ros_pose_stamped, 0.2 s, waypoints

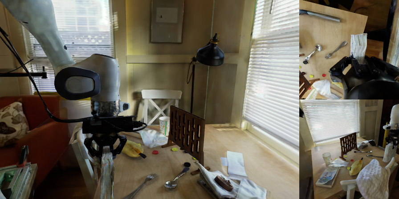R 344 19 156, -3 -1 -100, -99 15 3, 27. Camera 268 -519 494, 39 89 -23, 92 -39 1
pose: {position: {x: 0.3443, y: 0.0188, z: 0.1555}, orientation: {x: 0.651, y: -0.759, z: -0.008, w: 0.015}}
gripper: {position: 0.0269}

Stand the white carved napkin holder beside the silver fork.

pose: {position: {x: 0.3391, y: 0.0211, z: 0.1403}, orientation: {x: 0.668, y: -0.744, z: 0.003, w: 0.005}}
gripper: {position: 0.0000}
